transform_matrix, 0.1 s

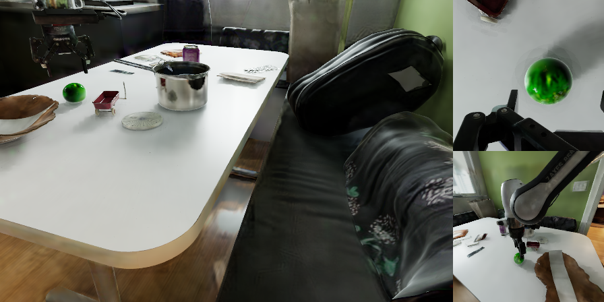R 595 359 80, -1 0 -100, -97 23 1, 88. Camera 261 -506 314, 67 55 -50, 64 -76 3
matrix: -0.230 -0.973 -0.009 0.595 -0.973 0.230 0.001 0.359 0.001 0.009 -1.000 0.080; gripper: 0.088

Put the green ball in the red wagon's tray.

matrix: -0.230 -0.973 -0.006 0.597 -0.973 0.230 0.006 0.361 -0.004 0.007 -1.000 0.056
